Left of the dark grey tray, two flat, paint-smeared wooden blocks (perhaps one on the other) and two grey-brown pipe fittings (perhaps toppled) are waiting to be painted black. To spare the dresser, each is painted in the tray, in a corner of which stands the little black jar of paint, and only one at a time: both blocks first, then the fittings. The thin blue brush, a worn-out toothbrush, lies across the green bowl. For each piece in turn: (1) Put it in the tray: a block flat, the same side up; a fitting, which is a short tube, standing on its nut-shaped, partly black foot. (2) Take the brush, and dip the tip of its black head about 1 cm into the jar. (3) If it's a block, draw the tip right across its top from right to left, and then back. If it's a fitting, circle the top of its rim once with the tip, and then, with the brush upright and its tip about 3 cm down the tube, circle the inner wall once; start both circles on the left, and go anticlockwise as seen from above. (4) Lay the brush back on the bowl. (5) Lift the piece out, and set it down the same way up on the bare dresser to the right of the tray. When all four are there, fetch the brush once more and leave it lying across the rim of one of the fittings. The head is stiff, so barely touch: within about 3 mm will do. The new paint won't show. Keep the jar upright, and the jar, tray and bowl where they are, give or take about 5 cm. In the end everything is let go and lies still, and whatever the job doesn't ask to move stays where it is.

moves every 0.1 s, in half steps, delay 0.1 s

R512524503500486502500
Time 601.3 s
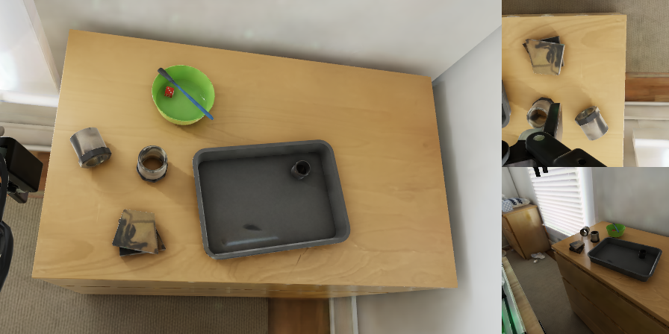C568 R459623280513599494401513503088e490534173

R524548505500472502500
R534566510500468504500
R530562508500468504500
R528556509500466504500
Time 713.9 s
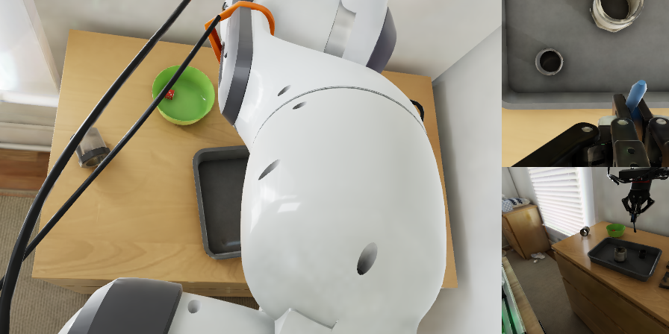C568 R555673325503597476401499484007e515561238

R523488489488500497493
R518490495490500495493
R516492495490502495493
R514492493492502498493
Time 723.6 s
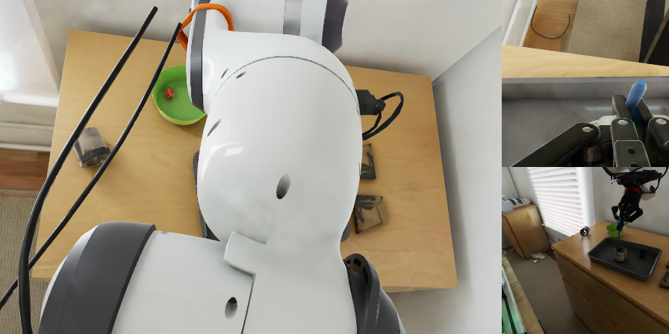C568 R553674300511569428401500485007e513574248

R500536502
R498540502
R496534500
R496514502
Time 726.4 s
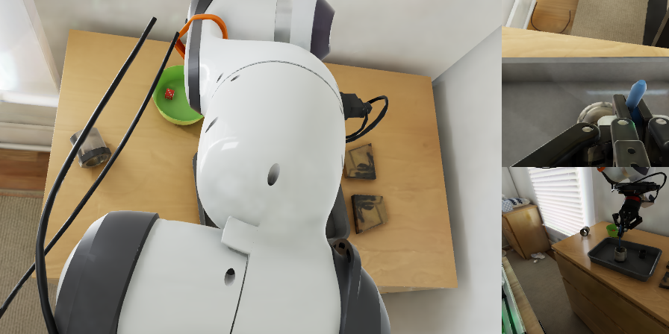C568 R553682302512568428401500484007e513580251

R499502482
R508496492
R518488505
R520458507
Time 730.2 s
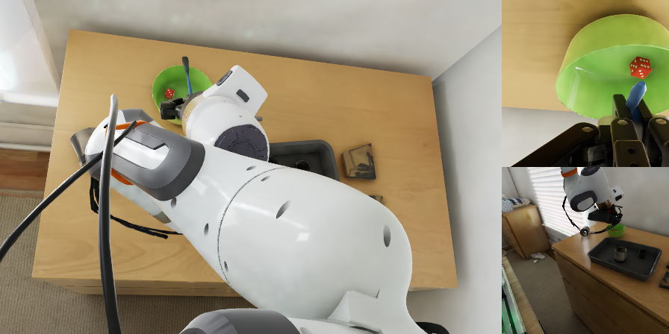C568 R516692346491580559401500484007e528566236

R496524506514500503493
R498508508508500502493
R500506506504500500493
R496512506504500500493
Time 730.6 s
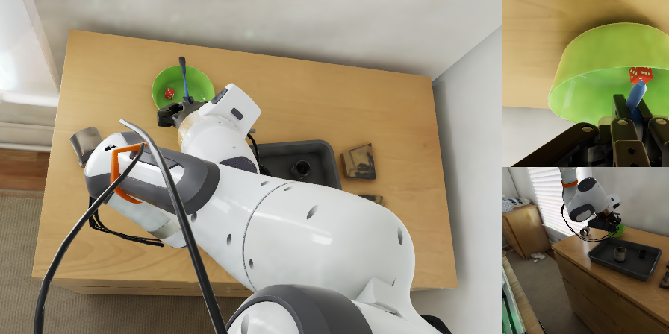C568 R514697347490575566401500484007e536575239

R500514504506502500493
R502512506
R502506504
R502504504
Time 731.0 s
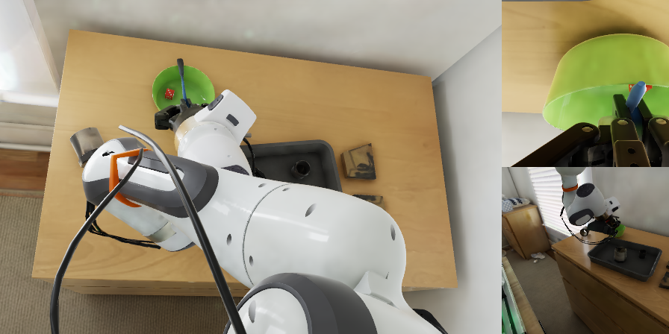C568 R514700348490573567401500485007e537578240

R502502504
R500504502502500500514
R502500502502500500514
R502500502500500500514
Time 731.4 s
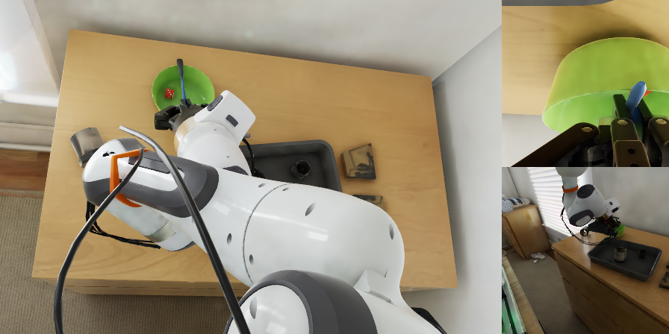C568 R514701348490573568401500485011e537579241

R502498502500500500505
hold
hold
hold
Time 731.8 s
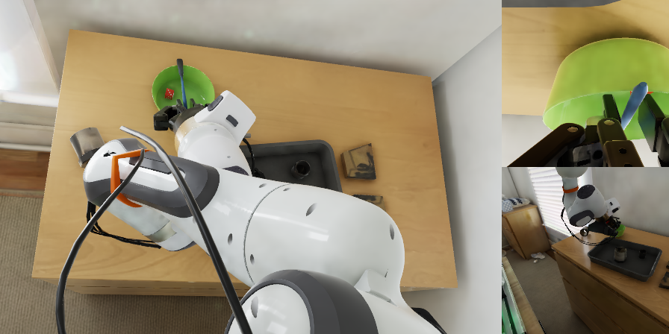C568 R514701348490573568401500485021e537579240

R504476496
R508454492496500500500
R517450477490500499540
R524464469486500499540
R534486458482500499540
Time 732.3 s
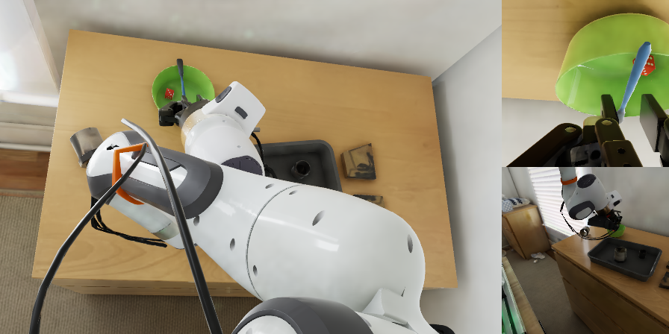C568 R517693346490576565401501485028e535570236

R540496452478500497540
R545498448476500497536
R543496448476500497527
R543502448476500497518
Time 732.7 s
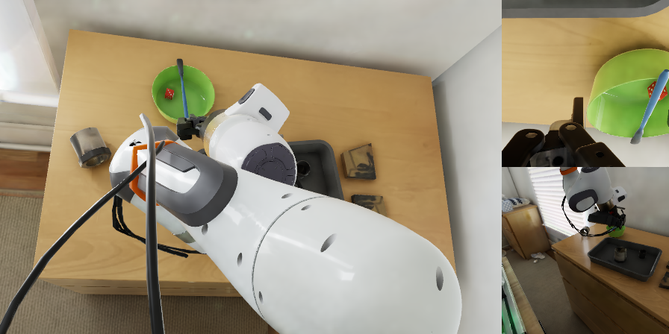C568 R525692336492585553401500485064e530560230

R547500448476500495509
R543500450476500495500
R545500448476500497500
R547500448476500497500
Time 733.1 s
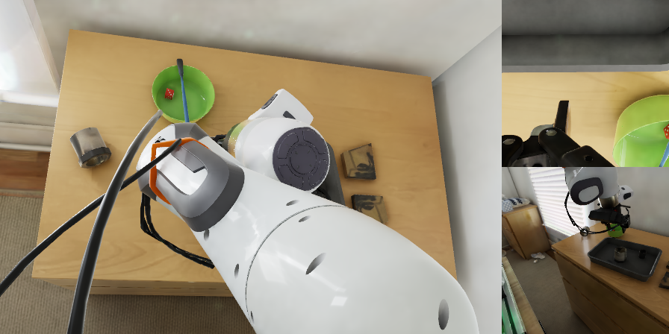C568 R535692325494593537401500484077e523553225

R549500448476500497500
R545498450474500495500
R543498450474500495500
R542498456478500495500
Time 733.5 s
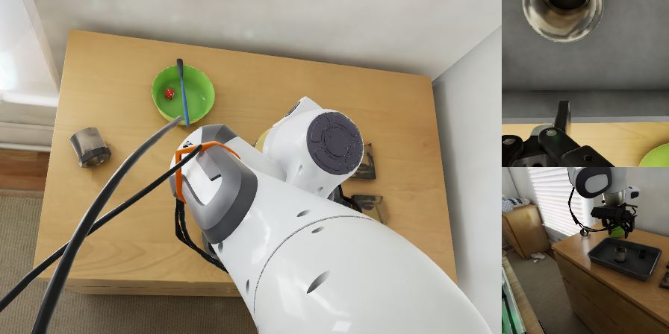C568 R544691315497598521401500484077e520550223

R536500462482500497500
R530502469484500497500
R515500485492500500500
R513498489494500500500
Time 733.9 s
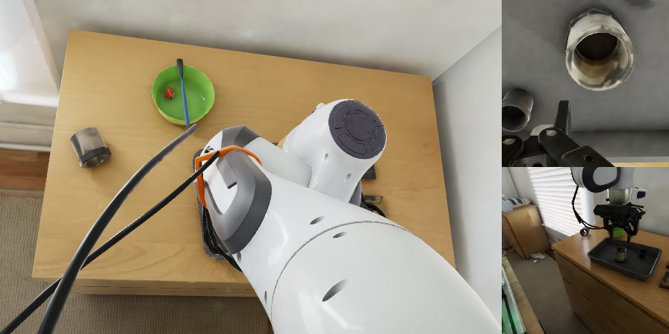C568 R551691307498600509401500484077e519549222

R513500483492500500500
R517500481492500498500
R513498489494500498500
R509500488494500498500
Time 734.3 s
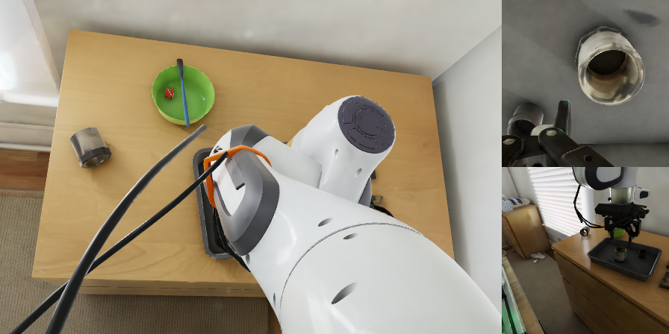C568 R554691305499600505401500484077e519549222

R511500487494500500500
R513500489494500500500
R511500489494500500500
R506500494
